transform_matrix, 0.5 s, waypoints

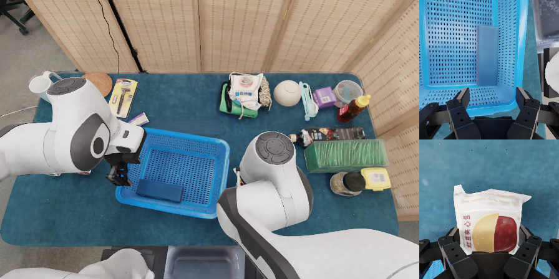R 310 -107 128, 0 0 -100, -99 -13 0, 76. L 295 245 176, -26 -12 -96, -97 4 25, 66. Camera 163 -5 839, 36 4 -93, 11 -99 0
right matrix: 0.133 -0.991 -0.001 0.310 -0.991 -0.133 -0.002 -0.107 0.002 0.001 -1.000 0.128; gripper: 0.076
left matrix: -0.005 -0.967 -0.256 0.295 -0.992 0.037 -0.121 0.245 0.126 0.253 -0.959 0.176; gripper: 0.066

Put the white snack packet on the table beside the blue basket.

right matrix: 0.154 -0.988 0.003 0.306 -0.988 -0.154 0.000 -0.132 0.001 -0.003 -1.000 0.069
left matrix: -0.015 -0.954 -0.300 0.282 -0.985 0.065 -0.159 0.234 0.171 0.293 -0.941 0.096
